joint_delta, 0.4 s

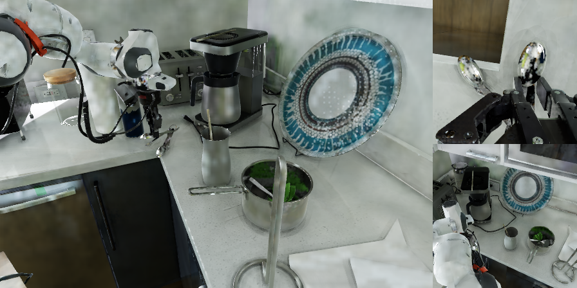R joints 19 33 -2 -85 0 117 36, 665 211 47, -4 -2 -100, 34 94 -3, 23. Camera 142 -562 545, 63 57 -52, 66 -75 -2

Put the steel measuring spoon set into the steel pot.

R501424481556498370561478
